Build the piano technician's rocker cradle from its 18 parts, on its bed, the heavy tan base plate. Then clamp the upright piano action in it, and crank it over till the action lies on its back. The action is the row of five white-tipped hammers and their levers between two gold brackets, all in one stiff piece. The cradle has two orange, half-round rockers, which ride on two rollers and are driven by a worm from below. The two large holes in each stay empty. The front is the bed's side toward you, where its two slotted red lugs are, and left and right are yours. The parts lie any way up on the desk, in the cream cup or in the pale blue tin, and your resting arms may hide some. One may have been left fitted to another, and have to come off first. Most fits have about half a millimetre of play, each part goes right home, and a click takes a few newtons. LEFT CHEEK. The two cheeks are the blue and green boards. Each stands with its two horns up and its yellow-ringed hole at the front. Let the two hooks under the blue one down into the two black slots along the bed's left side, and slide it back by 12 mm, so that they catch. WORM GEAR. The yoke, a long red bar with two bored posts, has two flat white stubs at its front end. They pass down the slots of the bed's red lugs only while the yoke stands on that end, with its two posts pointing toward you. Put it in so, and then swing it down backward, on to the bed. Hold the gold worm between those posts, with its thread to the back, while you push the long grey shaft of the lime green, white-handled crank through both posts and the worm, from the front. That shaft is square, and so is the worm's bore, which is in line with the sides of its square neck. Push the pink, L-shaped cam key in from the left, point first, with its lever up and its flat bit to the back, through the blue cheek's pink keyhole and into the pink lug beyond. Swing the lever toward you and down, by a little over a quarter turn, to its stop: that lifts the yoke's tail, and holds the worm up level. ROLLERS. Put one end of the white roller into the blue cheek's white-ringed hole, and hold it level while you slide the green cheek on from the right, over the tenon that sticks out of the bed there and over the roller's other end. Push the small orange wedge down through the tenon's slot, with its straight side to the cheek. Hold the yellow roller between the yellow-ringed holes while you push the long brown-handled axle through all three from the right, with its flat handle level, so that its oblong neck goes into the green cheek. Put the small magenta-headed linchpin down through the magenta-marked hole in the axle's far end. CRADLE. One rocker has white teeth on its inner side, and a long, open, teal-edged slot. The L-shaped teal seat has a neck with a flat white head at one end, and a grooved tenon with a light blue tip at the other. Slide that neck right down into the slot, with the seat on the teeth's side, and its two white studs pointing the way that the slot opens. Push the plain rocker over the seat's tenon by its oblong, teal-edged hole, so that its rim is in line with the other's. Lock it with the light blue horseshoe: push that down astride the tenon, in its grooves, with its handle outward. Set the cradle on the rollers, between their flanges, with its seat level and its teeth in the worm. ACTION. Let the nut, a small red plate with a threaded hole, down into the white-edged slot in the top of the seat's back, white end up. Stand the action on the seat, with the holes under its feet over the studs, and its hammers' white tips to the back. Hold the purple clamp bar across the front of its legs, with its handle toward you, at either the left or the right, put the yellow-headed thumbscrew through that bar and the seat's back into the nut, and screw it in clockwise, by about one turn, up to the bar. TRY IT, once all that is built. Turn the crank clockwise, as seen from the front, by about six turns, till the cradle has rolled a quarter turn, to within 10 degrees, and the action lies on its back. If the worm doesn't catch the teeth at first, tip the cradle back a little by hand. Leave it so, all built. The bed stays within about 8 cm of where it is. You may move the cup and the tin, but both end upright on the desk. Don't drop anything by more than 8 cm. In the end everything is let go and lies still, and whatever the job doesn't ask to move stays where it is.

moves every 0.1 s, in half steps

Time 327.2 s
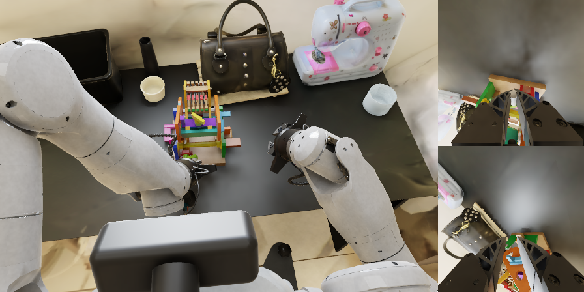C559 R535680363478576561455547424021e587659259 L487701352519580557404526495013e443575312

L500538508
L484536507
L474532505
L464522506
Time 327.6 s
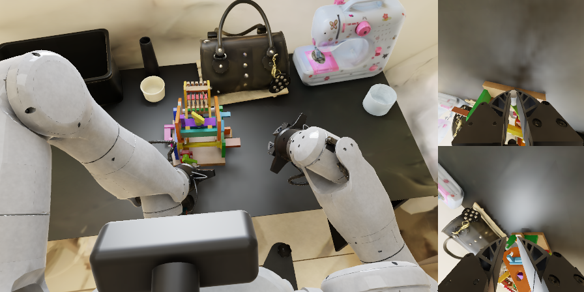C559 R535680363478576561455547424021e587659259 L485707352520579557404527496013e443580313

L454516505
L450502505
L446490505e486482493
L464474506e491468489
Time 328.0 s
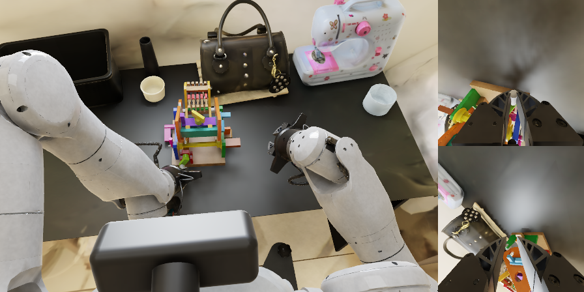C559 R535680363478576561455547424021e587659259 L477708352519580557404526495013e440579313

L472464506
L486458507
L495456510
L509458511
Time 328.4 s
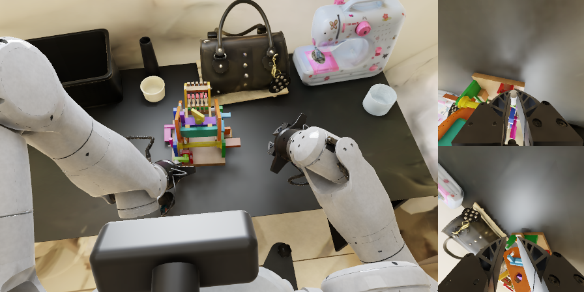C559 R535680363478576561455547424021e587659259 L474701352519580557404526495013e438572310

L519460511
L529468512
L537476512
L543488510
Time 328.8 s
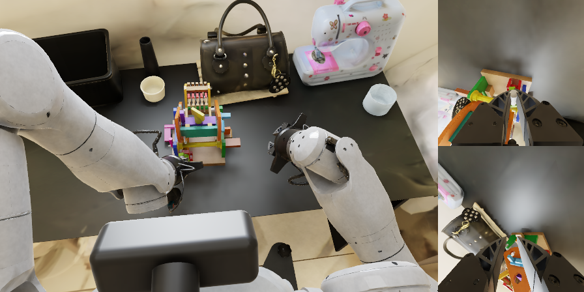C559 R535680363478576561455547424021e587659259 L479696352518580557404526494013e440569309

L545500511
L537516510
L531526510
L518534509
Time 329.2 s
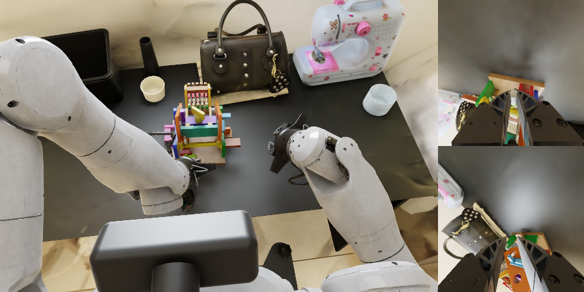C559 R535680363478576561455547424021e587659259 L486700353519580557404526495013e445573311

L508538508
L492536508
L480534507
L472526506
